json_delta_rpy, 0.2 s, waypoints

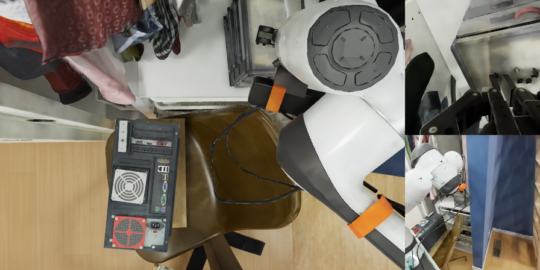R 626 193 180, 39 -6 -92, -15 98 -13, 13. Camera 372 317 731, 5 -7 -100, 37 -93 8

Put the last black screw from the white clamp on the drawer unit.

{"arm": {"position": {"x": -33.2, "y": 22.4, "z": 26.7}, "rotation": {"roll": 0.1, "pitch": 1.3, "yaw": 0.6}, "grip": 0.14}}
